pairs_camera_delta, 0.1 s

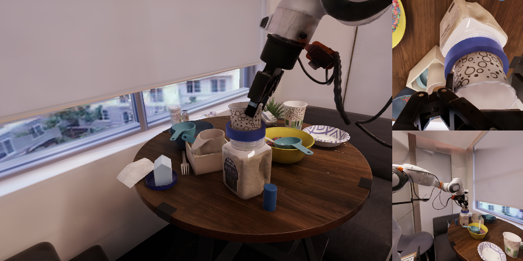R 142 -47 556, -27 85 46, -51 28 -81, 73. Camera 393, -7 -92 -38

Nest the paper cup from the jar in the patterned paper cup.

position x=-1 y=-1 z=+1 rotation rx=-0.1 ry=+0.0 rz=-0.2 grip=-1
